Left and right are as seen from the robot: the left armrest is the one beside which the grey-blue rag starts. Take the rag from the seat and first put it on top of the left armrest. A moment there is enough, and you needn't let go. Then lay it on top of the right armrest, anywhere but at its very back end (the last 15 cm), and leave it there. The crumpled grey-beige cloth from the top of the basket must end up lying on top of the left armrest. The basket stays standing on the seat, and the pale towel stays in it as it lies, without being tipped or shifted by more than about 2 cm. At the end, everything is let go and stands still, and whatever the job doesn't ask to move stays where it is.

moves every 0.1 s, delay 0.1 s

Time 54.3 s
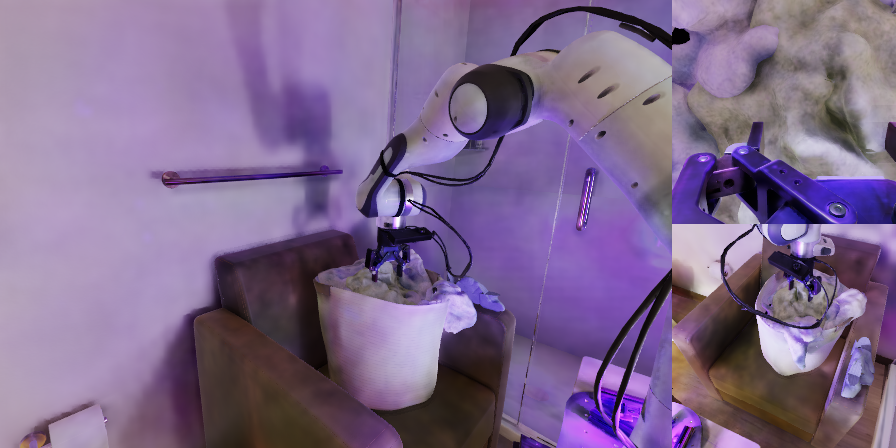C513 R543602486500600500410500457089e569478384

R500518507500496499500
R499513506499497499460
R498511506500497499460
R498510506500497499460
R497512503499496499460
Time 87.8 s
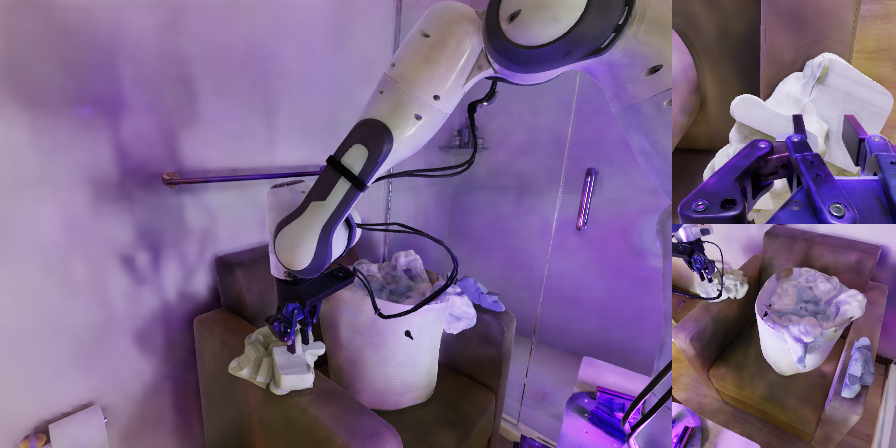C513 R481604407505600505431507428034e557465354

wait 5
R500487500
R500475500
R501459499
R504448497
R508439493499500498523
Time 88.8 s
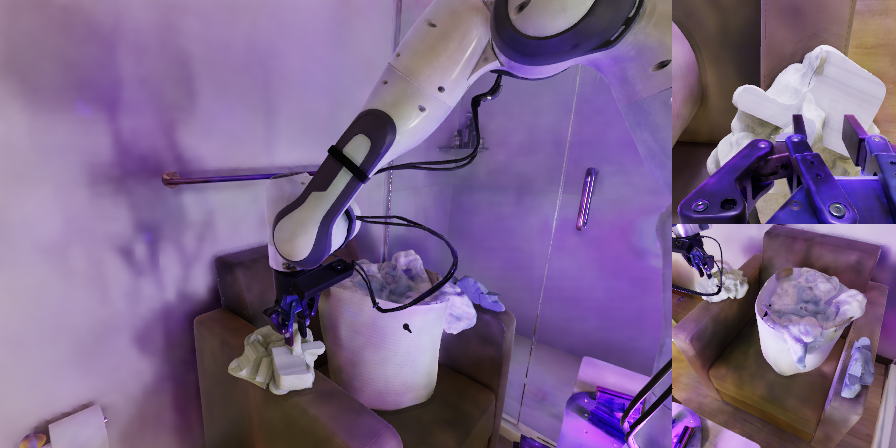C513 R480596408503600506431507428034e561462352

R512434491499500498523
R514434488499500498540
R517435486499500498533
R516447487498500498534
R515458488498500498525
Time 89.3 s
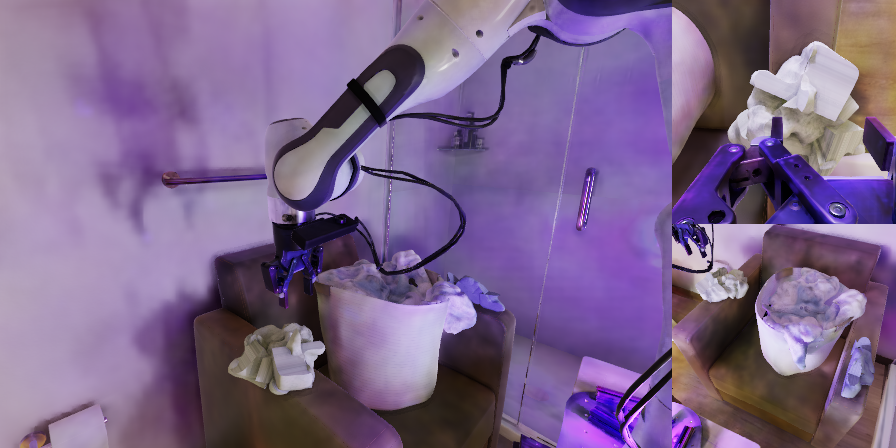C513 R481575406504600506431507428067e570454348

R512476491499500498516
R509489493499500498508
R506498495
R505502496
R504501497
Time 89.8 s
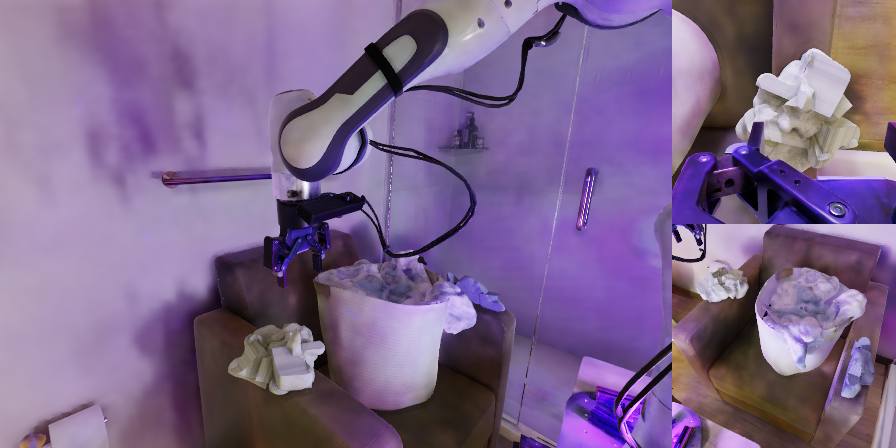C513 R484566404504600506431507428089e576450345

R503500497
R502500498
hold
hold
hold
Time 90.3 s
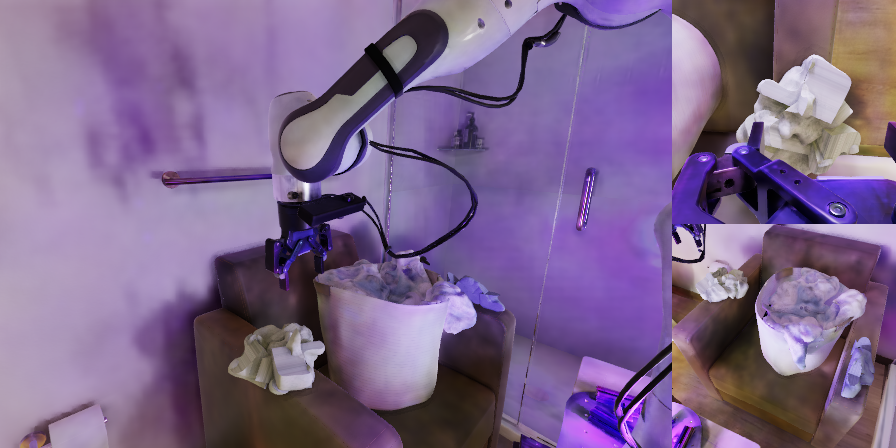C513 R485567403505600505431508428089e576450345

R499498501
R499498501
R498498501
R498499501
hold
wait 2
